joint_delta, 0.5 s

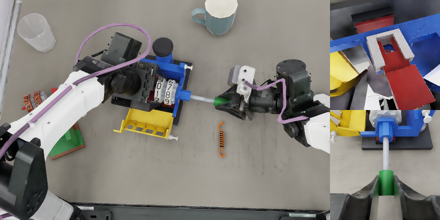R joints 20 91 38 20 -51 -29, 299 -63 81, 21 92 -34, 98 -22 1, 22. L joints -24 98 67 -38 8 -102, 331 94 79, 25 -26 -93, 93 -19 31, 62. Camera 14 6 891, 31 8 -95, 3 -100 -7

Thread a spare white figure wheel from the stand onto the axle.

R500500500501500500518 L499502504495499500516
